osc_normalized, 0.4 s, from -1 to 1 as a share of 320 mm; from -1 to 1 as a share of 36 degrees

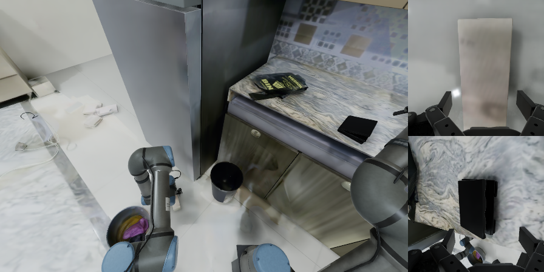R 397 -767 109, 43 40 -81, -59 -55 -59, 88. L 477 210 -845, 0 0 -100, 35 -94 0, 88. Camera -55 -16 535, 66 -1 -75, 0 -100 2

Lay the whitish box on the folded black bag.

[0.000, 0.000, 0.000, 0.000, 0.000, 0.000, -1.00, 0.083, 0.125, 0.140, -0.001, 0.003, 0.011, -1.00]
